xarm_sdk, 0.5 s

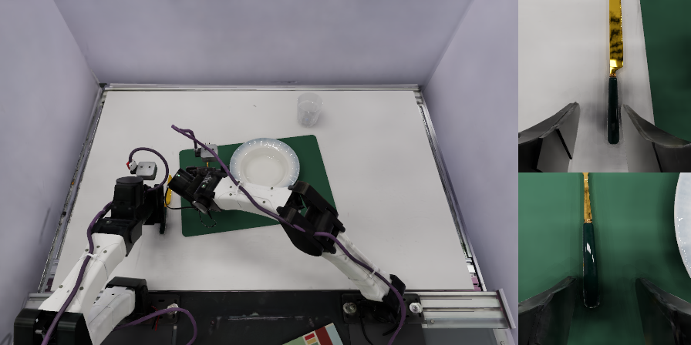R 334 140 29, 74 0 -68, 2 -100 2, 56. L 253 291 65, 71 0 -70, 1 -100 0, 39. Camera -166 6 953, 51 0 -86, 0 -100 0
right.set_servo_cartesian([333.9, 140.2, 29.0, 178.6, -47.4, 2.3])
right.set_gripper_position(549)
left.set_servo_cartesian([253.3, 290.7, 65.3, 179.8, -45.2, 0.5])
left.set_gripper_position(386)

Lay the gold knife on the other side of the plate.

right.set_servo_cartesian([326.6, 133.6, 97.8, 177.7, -47.3, 2.8])
right.set_gripper_position(555)
left.set_servo_cartesian([257.7, 276.6, 29.6, 180.0, -45.1, 0.4])
left.set_gripper_position(392)
